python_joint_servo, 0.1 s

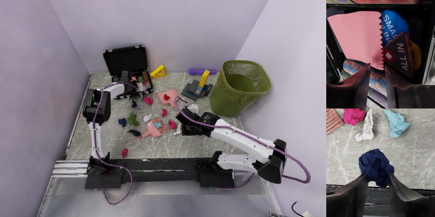R joints 53 68 55 -59 21 46, 167 -146 141, 48 3 -88, 5 -100 -1, 32. L joints -11 127 90 -15 -1 75, 552 230 43, 61 -11 -78, -79 -10 -61, 24. Camera -122 7 858, 52 -3 -86, -2 -100 2
right.servo_j([0.917, 1.179, 0.966, -1.024, 0.370, 0.810])
right.gripper.move(0.032)
left.servo_j([-0.200, 2.215, 1.573, -0.259, -0.012, 1.312])
left.gripper.move(0.024)

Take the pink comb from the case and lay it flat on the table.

right.servo_j([0.850, 1.108, 1.081, -1.153, 0.419, 0.739])
right.gripper.move(0.000)
left.servo_j([-0.194, 2.234, 1.585, -0.266, 0.000, 1.315])
